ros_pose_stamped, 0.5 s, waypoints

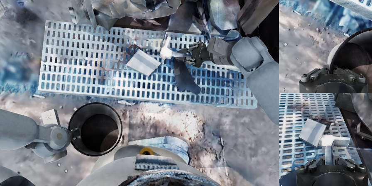R 509 -89 729, 22 63 -75, 97 -17 14, 21. L 178 287 644, 13 1 -99, 40 -92 4, 7. Camera 115 27 1706, 23 2 -97, 8 -100 0
right_pose: {position: {x: 0.5092, y: -0.0891, z: 0.7285}, orientation: {x: -0.700, y: -0.620, z: -0.309, w: 0.173}}
right_gripper: {position: 0.0205}
left_pose: {position: {x: 0.1782, y: 0.2871, z: 0.6437}, orientation: {x: 0.977, y: 0.205, z: 0.063, w: 0.008}}
left_gripper: {position: 0.0067}

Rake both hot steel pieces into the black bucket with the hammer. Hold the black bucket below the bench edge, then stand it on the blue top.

right_pose: {position: {x: 0.5374, y: -0.0415, z: 0.7348}, orientation: {x: -0.675, y: -0.652, z: -0.306, w: 0.160}}
right_gripper: {position: 0.0002}
left_pose: {position: {x: 0.2068, y: 0.2304, z: 0.5622}, orientation: {x: 0.977, y: 0.201, z: 0.065, w: 0.010}}
left_gripper: {position: 0.0000}
